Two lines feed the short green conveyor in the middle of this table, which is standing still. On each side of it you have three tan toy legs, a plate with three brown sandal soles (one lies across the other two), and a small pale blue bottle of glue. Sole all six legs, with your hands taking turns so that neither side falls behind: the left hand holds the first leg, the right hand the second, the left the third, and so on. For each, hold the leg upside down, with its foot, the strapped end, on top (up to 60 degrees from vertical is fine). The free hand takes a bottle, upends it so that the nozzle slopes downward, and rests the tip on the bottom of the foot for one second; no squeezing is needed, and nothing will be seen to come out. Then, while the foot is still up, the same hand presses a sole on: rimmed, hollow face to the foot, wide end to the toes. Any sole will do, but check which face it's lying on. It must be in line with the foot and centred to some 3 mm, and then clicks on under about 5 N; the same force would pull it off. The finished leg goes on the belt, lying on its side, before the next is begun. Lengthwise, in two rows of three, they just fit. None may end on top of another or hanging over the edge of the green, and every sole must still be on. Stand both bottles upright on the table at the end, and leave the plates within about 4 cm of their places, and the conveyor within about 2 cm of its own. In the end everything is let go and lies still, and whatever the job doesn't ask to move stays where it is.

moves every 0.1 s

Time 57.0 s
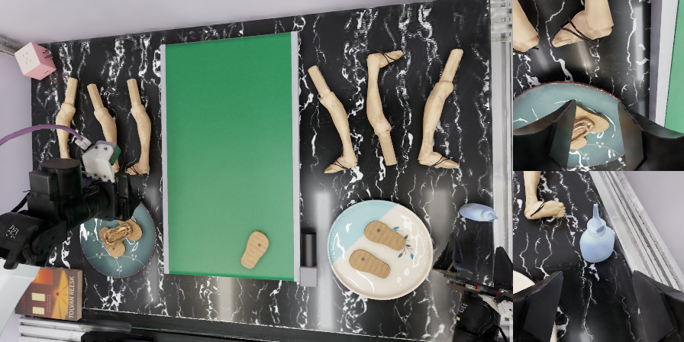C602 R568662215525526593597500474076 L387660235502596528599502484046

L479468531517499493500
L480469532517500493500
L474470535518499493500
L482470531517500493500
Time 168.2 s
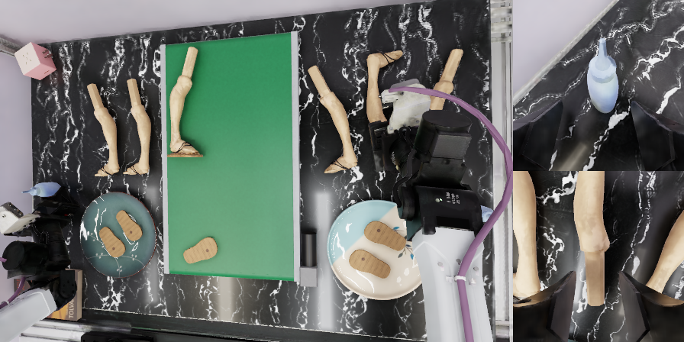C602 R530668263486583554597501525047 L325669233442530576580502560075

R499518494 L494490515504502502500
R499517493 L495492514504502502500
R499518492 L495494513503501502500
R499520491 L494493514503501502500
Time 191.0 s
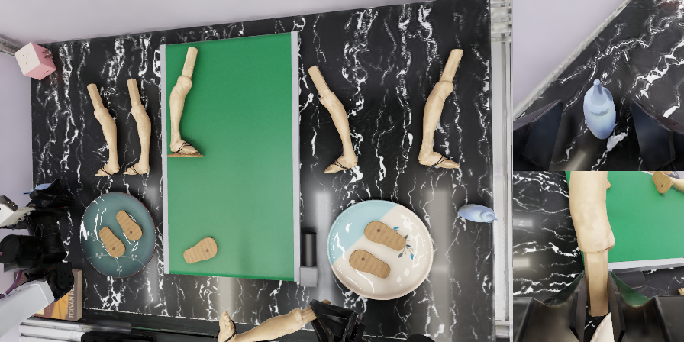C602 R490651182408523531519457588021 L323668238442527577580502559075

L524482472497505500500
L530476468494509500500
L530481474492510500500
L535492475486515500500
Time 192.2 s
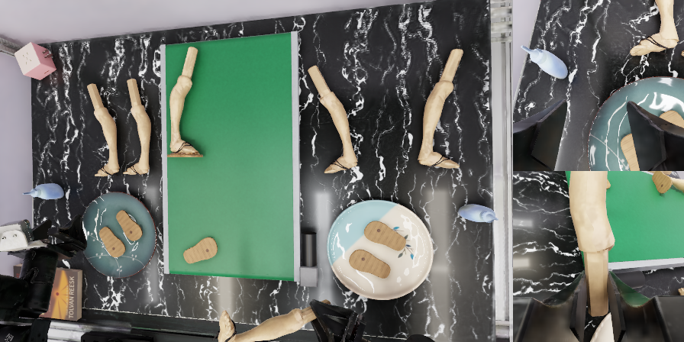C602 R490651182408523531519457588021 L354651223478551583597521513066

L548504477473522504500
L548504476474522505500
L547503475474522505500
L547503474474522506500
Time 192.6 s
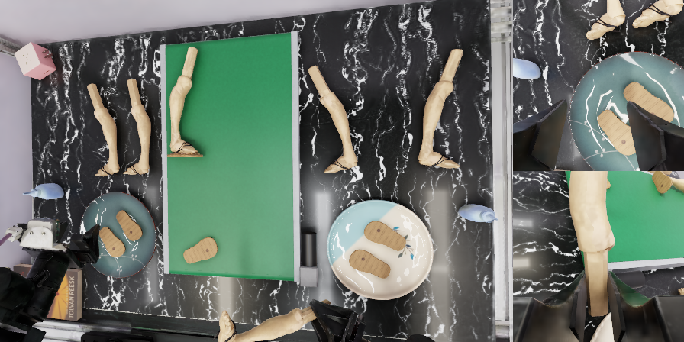C602 R490651182408523531519457588021 L367649220491564576596525490066

L546504474474521506500
L546506473473521507500
L545507471473520508500
L544506471474520508500
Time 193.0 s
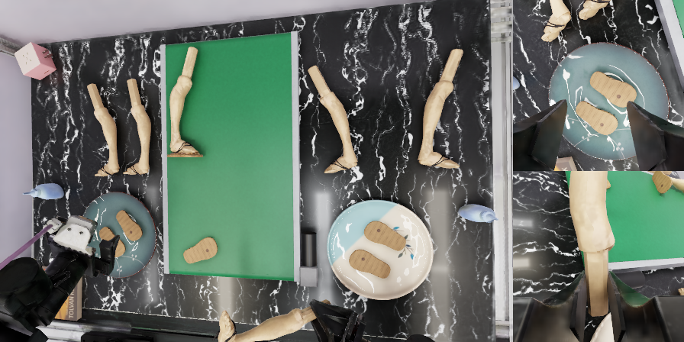C602 R490651182408523531519457588021 L384647217504579562588526461066

L543505470474519509500
L542505470474519509500
L542504470474519510500
L526505473480513508500
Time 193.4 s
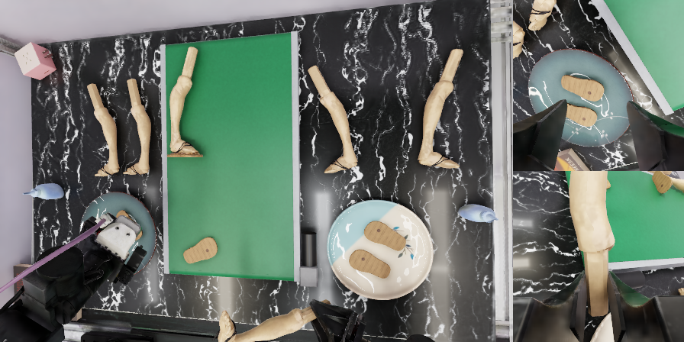C602 R490651182408523531519457588021 L399647215508589545577523440066

L525505472479513508500
L526504471478513509500
L523502476482511507500
L529503474480513507500
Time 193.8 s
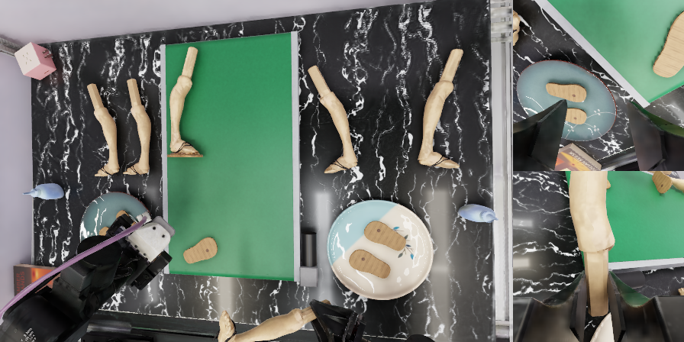C602 R490651182408523531519457588021 L408647213508594533569518430066

L525503470479513508500
L522500475481511508500
L522502474482511508500
L515503472482509508500
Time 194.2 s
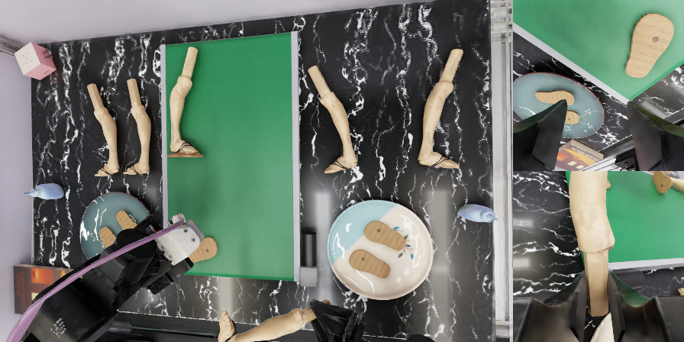C602 R490651182408523531519457588021 L417648210507598520560512421066

L514501474483509508500
L513501475484508507500
L506500476486506506500
L502501477488505506500
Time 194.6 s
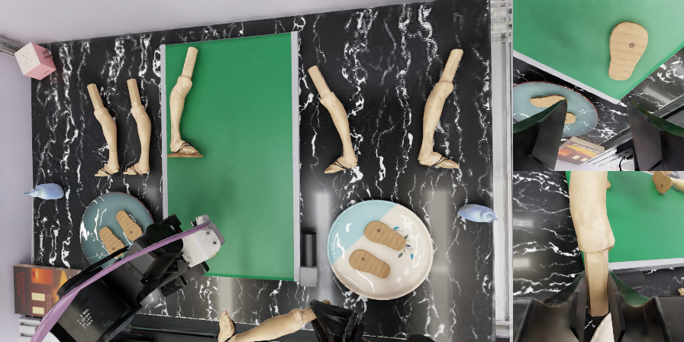C602 R490651182408523531519457588021 L424649208505599510553506416066

L500502479489504505500
L501504480490504505500
L502505481490504505500
L503505482490504505500
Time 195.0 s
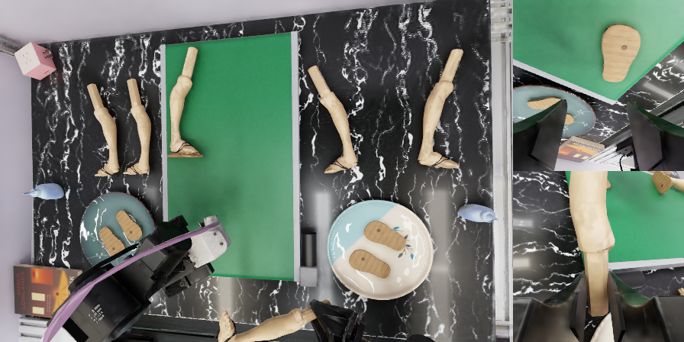C602 R490651182408523531519457588021 L426650207503600506551504414066

L504504482491504505500
L501503483491503504500
L498501482492503504500
L496499483493502504500
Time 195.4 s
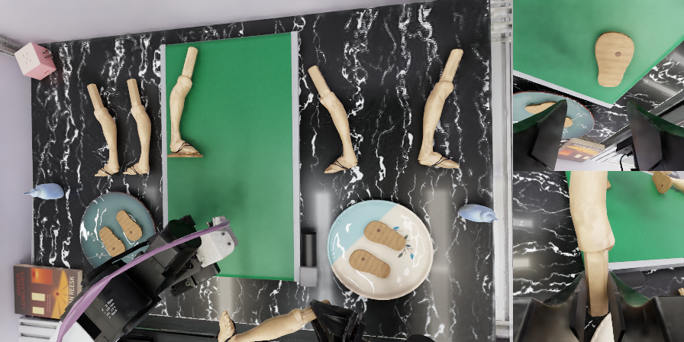C602 R490651182408523531519457588021 L427652207503600504549502413066

L496497484494502504500
L496498485494501504500
L495497485494501504500
L495498486494501504500
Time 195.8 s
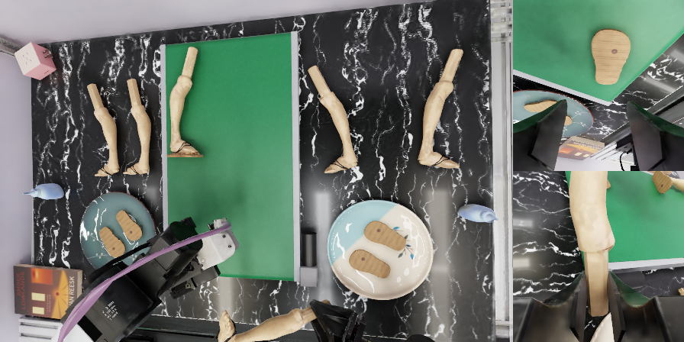C602 R490651182408523531519457588021 L427651205502600502548501412066

L495499489495500503500
L496500492496500502500
L498500496
hold
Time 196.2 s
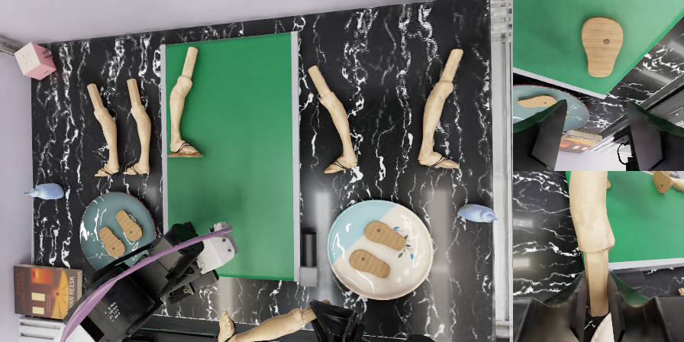C602 R490651182408523531519457588021 L426651203499600498548498412066

hold
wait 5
L509509503
L516517505
L516517505
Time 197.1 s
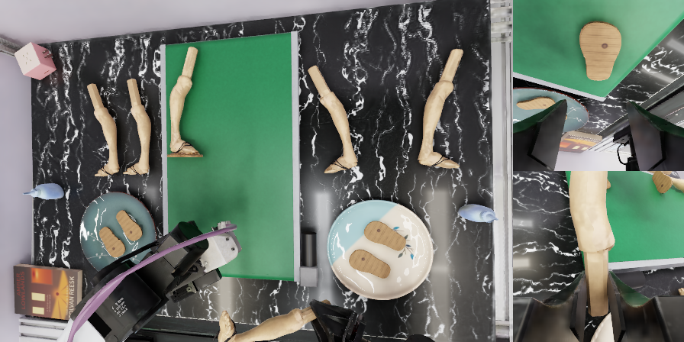C602 R490651182408523531519457588021 L428654203498600496547498412066

L515521504
L511519504503499499500
L510518505503498498500
L507519502
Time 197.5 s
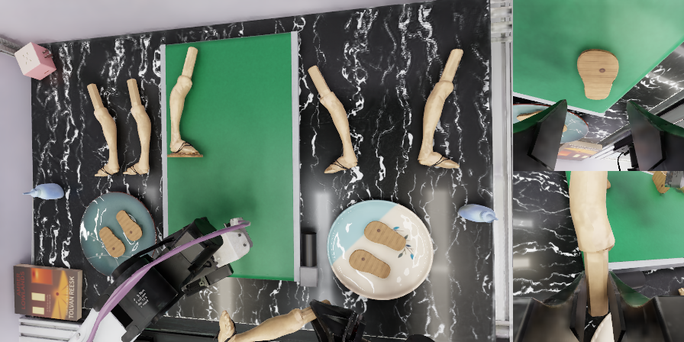C602 R490651182408523531519457588021 L431657204500600498547498412066

L503521500
L500521498
L499519497
L498518496
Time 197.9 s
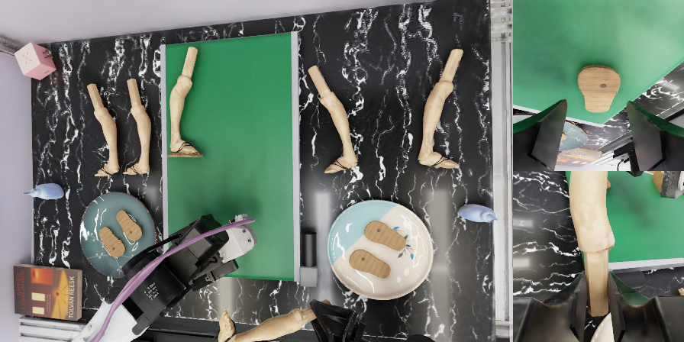C602 R490651182408523531519457588021 L433662205501600499548499412066

L497517496
L497517496
L497514496
L496512496
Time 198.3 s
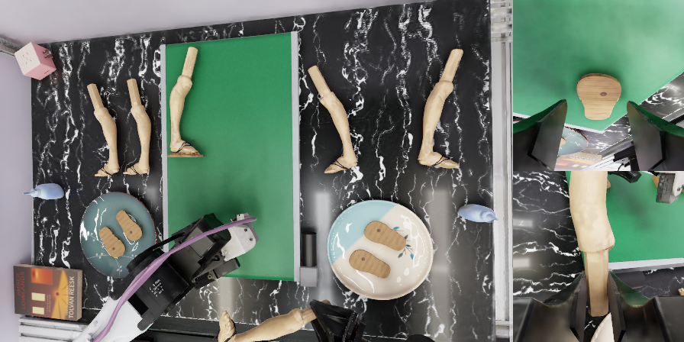C602 R490651182408523531519457588021 L433664205501600499548499412066

L496510495
L496508495
L496508495
L495508495
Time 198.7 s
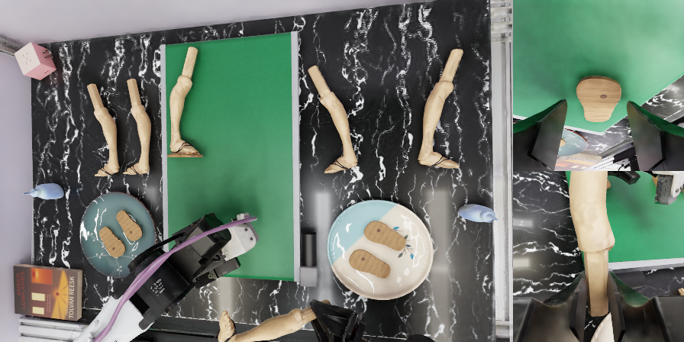C602 R490651182408523531519457588021 L433665205501600499548499412066

L496507495
L498504497
hold
hold
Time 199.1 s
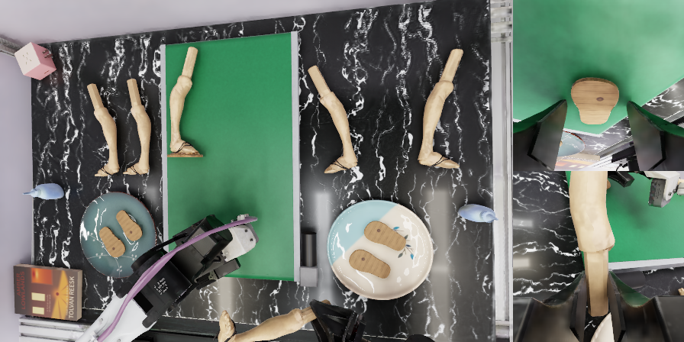C602 R490651182408523531519457588021 L432666204500600498548498412066

hold
hold
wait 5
L499499500500500501460
L499499500500500500460
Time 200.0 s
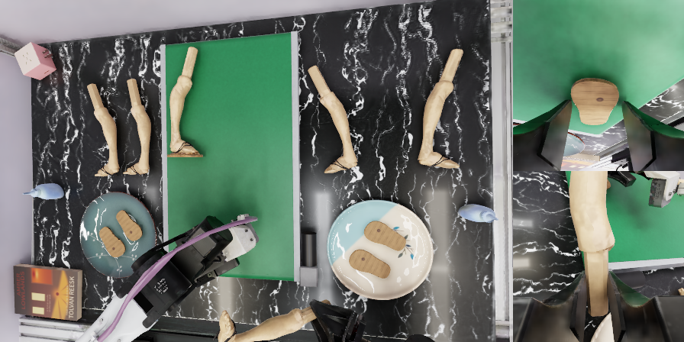C602 R490651182408523531519457588021 L433666204500600498548498413056

L499499500500500500460
L500500501501500500460
L500499501501500500460
L500499501500500500460
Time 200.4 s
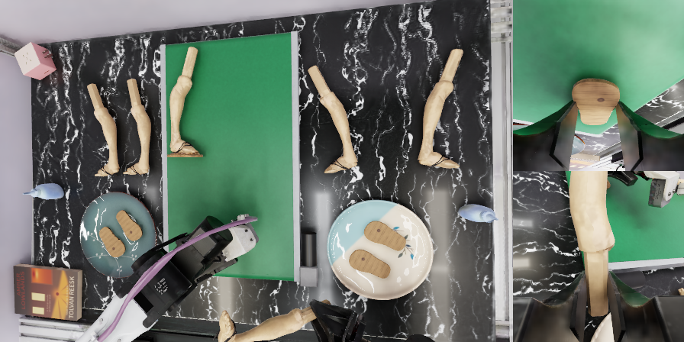C602 R490651182408523531519457588021 L432667204500600498548498413042

L500488500
L500477500
L502460500499497496490
L505445501498493492490
L507438497495488488490
